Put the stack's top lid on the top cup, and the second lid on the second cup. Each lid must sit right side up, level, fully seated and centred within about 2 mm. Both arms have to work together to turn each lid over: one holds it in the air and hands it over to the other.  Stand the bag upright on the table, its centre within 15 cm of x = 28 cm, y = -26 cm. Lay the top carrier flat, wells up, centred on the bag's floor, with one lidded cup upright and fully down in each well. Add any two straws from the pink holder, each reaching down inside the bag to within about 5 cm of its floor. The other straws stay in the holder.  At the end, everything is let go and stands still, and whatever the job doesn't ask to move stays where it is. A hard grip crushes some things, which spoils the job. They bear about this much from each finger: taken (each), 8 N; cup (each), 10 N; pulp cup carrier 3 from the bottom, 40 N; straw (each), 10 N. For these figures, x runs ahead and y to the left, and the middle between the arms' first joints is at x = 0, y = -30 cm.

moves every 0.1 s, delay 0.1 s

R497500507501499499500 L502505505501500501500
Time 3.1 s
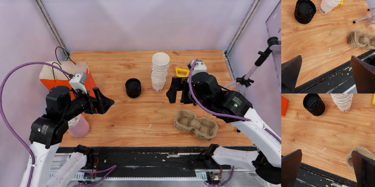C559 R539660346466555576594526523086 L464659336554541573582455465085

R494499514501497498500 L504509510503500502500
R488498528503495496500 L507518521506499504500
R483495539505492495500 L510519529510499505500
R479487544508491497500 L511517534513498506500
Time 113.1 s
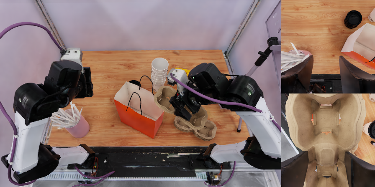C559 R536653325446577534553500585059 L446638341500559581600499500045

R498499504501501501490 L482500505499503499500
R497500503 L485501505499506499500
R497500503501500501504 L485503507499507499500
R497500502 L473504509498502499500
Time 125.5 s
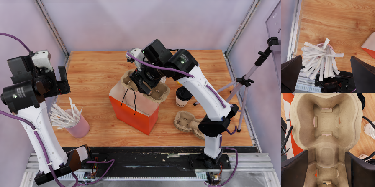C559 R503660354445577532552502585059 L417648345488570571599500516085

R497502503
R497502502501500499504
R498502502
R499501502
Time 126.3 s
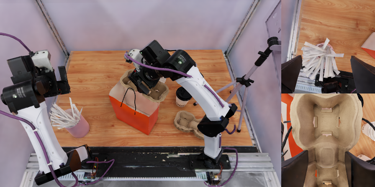C559 R502661355447578533553499585059 L417648345488570571599500516085

R500499500500500500490
hold
R501498499500500501504
R501498499
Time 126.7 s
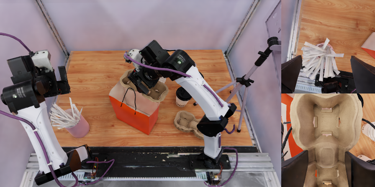C559 R502661355447578533553499585059 L417648345488570571599500516085

R501499499500500500490
R501499499
R498500494500500501504
R495501490
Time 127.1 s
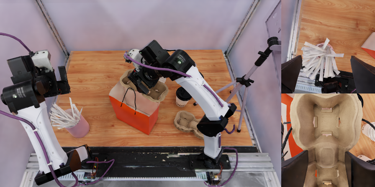C559 R502661355447578533553499585059 L417648345488570571599500516085

R491502485500500501490
R489500481
R489498480501502503504
R489497480501503504500
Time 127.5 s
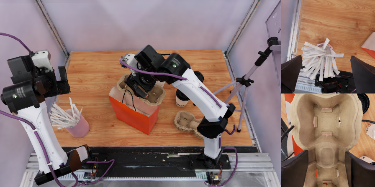C559 R497664350447579531550499587059 L417648345488570571599500516085

R492501486502503505500
R493504492502504505490
R495508499502504505490
R494506503503504506504
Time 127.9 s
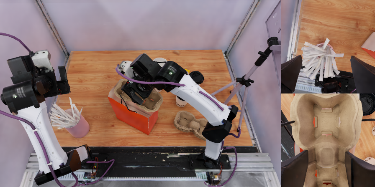C559 R495668346447579531550499587059 L417648345488570571599500516085

R494503503502503505500
R493499504502502505500
R492495504502502504490
R492498504501502503490
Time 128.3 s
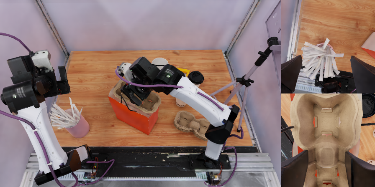C559 R494670347446577533551499586059 L417648345488570571599500516085

R492500503500502502504
R491501504
R489503505
R490502505500502501490
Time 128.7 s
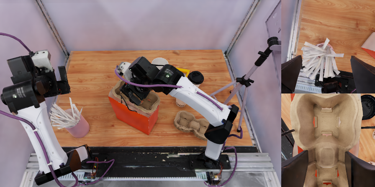C559 R493670348446577533551499586059 L417648345488570571599500516085

R492500503
R494498502500502502504
R497498501
R497499501499502502490
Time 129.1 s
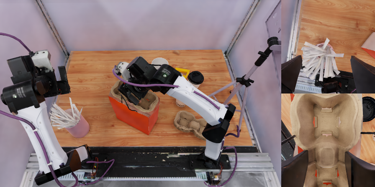C559 R491671349446577533551499586059 L417648345488570571599500516085

R497499501
R497499501500502501504
R498499501
R498499501
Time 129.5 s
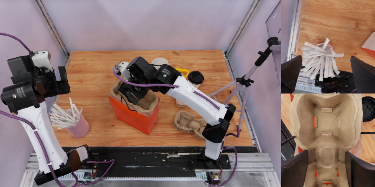C559 R491670349446577534552499585059 L417648345488570571599500516085

R499500500500500500490
hold
R500500500500500500504
hold
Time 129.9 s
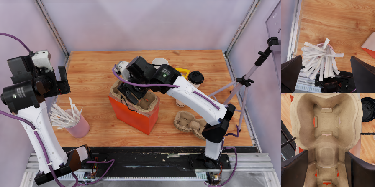C559 R491670349445577534552500585059 L417648345488570571599500516085

R500505500501500502500
R500509500502500503490
R501515499503500504490
R504513497504500506504
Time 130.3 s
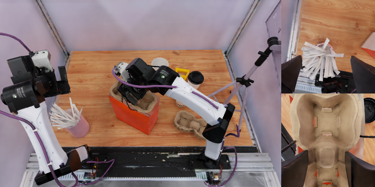C559 R490675350446577534552499585059 L417648345488570571599500516085

R507507496504500507500
R510510494502499504490
R506516496499499499490
R503520498497499496504
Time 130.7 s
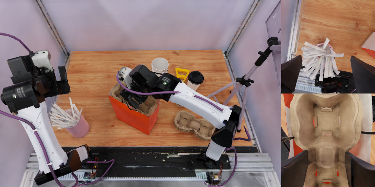C559 R491680349444574536553499585059 L417648345488570571599500516085

R501529499496499494500
R499543500494499491500
R500542500494499491490
R502548499494499491490
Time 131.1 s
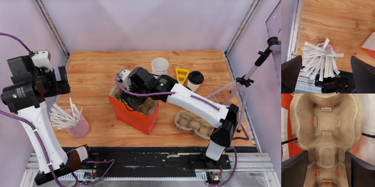C559 R490687349447578533553499585059 L417648345488570571599500516085

R503548498495499492504
R504543497496499494500
R502547498496499494500
R502549498496500494490
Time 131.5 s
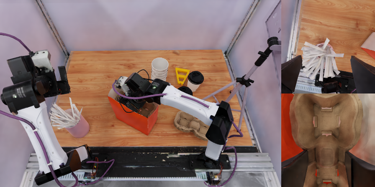C559 R490699349452583530553499585059 L417648345488570571599500516085

R502548498496499494490
R503551498496499493504
R503549498496500494500
R504543497496500495500
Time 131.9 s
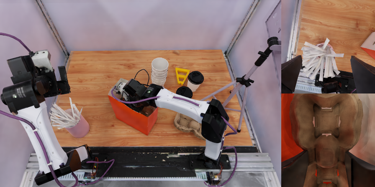C559 R490712349457586527552499585059 L417648345488570571599500516085

R504538497497500496490
R504532497498500497490
R505526497498500497504
R505524496498499497500
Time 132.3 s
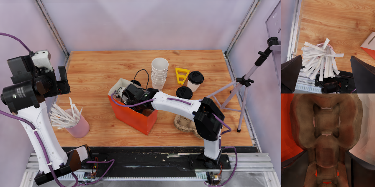C559 R490720349458587526552500585059 L417648345488570571599500516085

R506522496498500497500
R507522495498500497490
R508522495498500496490
R508518495498500496504
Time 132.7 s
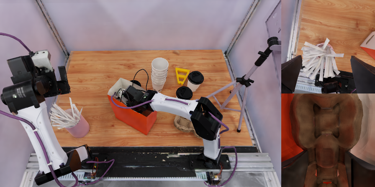C559 R489723350458587526552500585059 L417648345488570571599500516085

R509518495498500496500
R510518495498500496490
R510520495497500496490
R510518495497500496504
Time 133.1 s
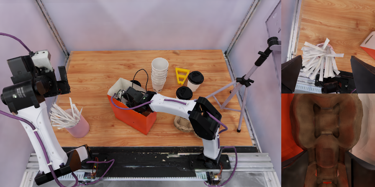C559 R489726350458587526552499585059 L417648345488570571599500516085

R510516495497500496500
R510513495498500496500
R510512495498500497490
R511512494498500497490
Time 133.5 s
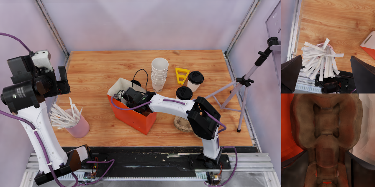C559 R488727350459587526552499585059 L417648345488570571599500516085

R511512494498500496504
R510510494497500496500
R510507495497500496490
R509505495498500497490
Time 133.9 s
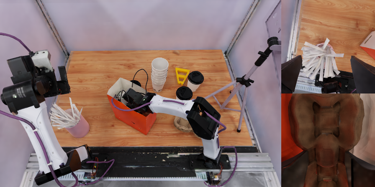C559 R489728350459587526552499585059 L417648345488570571599500516085

R508505496498500497504
R508504496498500497500
R507504496498500497500
R507504496498500497500
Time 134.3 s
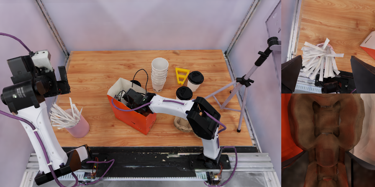C559 R489729349459588526552499585059 L417648345488570571599500516085

R507503497498500497500
R506503497498500498490
R505503497
R504502497499499499504
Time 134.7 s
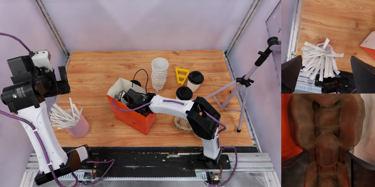C559 R490729349460588525552499585059 L417648345488570571599500516085

R502502498
R501502499499499499490
R500501499
hold
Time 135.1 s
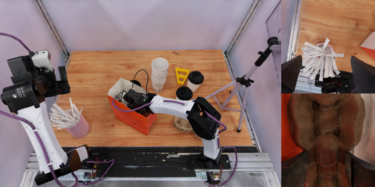C559 R490729349460588525552499585059 L417648345488570571599500516085

R500501499499500499514
R501501500500500499510
R499500500500500500508
R491496506502500504500
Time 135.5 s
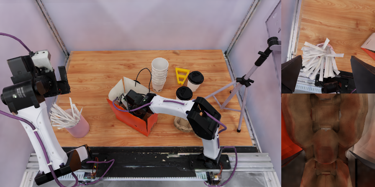C559 R493731347465591522552500585068 L417648345488570571599500516085

R490495507503500504500
R490495507503500504500
R490495506503500504500
R490488506503500504500
R491480506503500504500
R491467506503500504500
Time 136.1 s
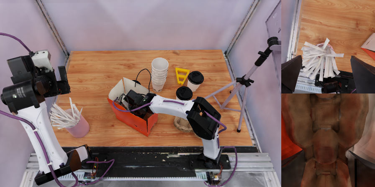C559 R493731347464591522552500585068 L417648345488570571599500516085

R492453506502500504500
R494450505502500503500
R497452502502500503500
R501465499
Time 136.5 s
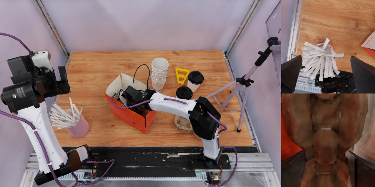C559 R490722349463590523552500585068 L417648345488570571599500516085

R503474498
R502469499500500503468
R499460500500500505468
R497448500499500507478
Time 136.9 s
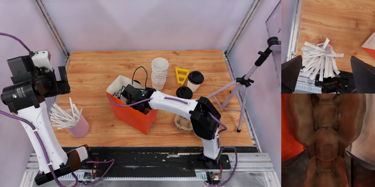C559 R492720347465591521552500585059 L417648345488570571599500516085

R497442500497500508478
R500439498496500508478
R502438497495500507490
R504440494494500506490
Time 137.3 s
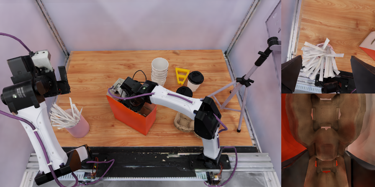C559 R489707349459589519552505585059 L417648345488570571599500516085

R506440493493500506490
R508442494493500505490
R509445495492500504490
R511442498497500506490
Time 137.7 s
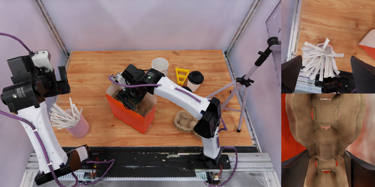C559 R488689350453586516551512585059 L417648345488570571599500516085

R514439499502500508490
R517435500509500510490
R515430502515500513490
R512429502519501514490
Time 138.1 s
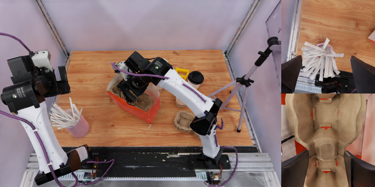C559 R490675352447582519551513585059 L417648345488570571599500516085

R513424502523502516490
R511427502522502516490
R509434504521502515490
R504450504516502512490
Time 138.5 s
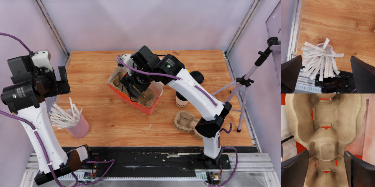C559 R493664352441576529551507586059 L417648345488570571599500516085

R501463503512501509490
R500470502510501507490
R500471501509500507490
R500470500509500508490
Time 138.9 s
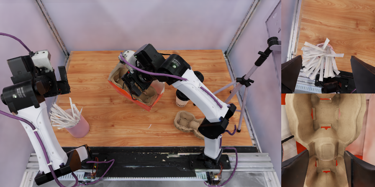C559 R493660353440573533552504585059 L417648345488570571599500516085

R500470500508500508490
R500472499508500507490
R501476499506500506490
R501484499504500504490
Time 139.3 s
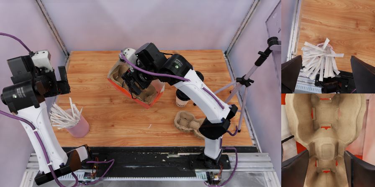C559 R493655353436567537551501586059 L417648345488570571599500516085

R501495500
R500503501
R499507502
R499507501
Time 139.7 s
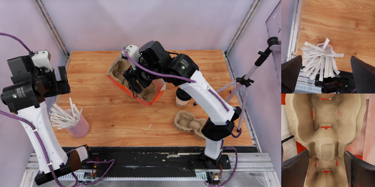C559 R493651353434564539551501586059 L417648345488570571599500516085

R499507501
R499507501
R499507501
R499507501
R499507501
R499507501
R499510496497500498490
R498513491495500497490
R498517483492500496490
R497517476490500496490
R498521471487501495490
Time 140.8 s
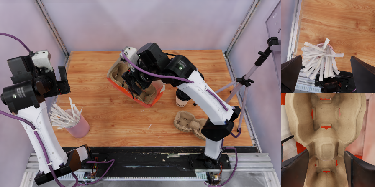C559 R493654351435567537551502586059 L417648345488570571599500516085

R501523469486502494490
R502524470486502494490
R502525471486502494490
R503525473487502495490
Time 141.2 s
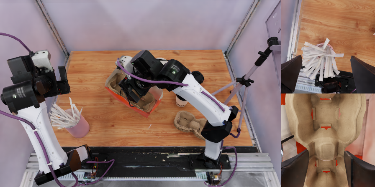C559 R491661344439574529551508586059 L417648345488570571599500516085

R503523474487502497490
R503521477489501498490
R501513480491500501490
R499500484495500504490
